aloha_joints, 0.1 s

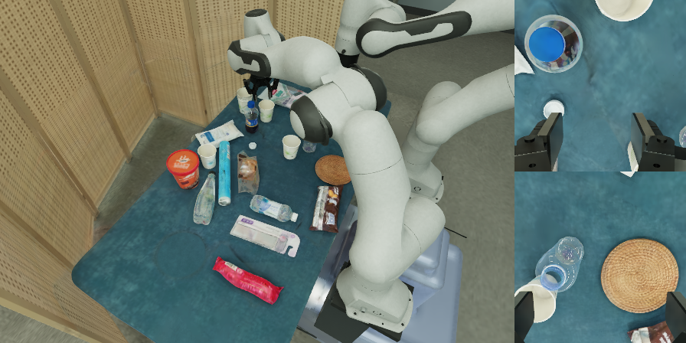R joints 0 -41 0 -154 0 113 46, 326 -254 312, -1 0 -100, -100 2 1, 85. L joints -22 39 -17 -75 6 113 -34, 596 -184 225, -4 -8 -100, -75 -65 9, 45. Camera 106 699 997, 32 -55 -78, -86 -50 0
[-0.390, 0.686, -0.302, -1.301, 0.104, 1.976, -0.594, 0.53, -0.007, -0.711, -0.001, -2.690, -0.005, 1.968, 0.804, 1.00]

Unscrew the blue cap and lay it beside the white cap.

[-0.443, 0.816, -0.260, -1.077, 0.169, 1.868, -0.587, 0.53, -0.007, -0.711, -0.001, -2.690, -0.005, 1.968, 0.804, 1.00]
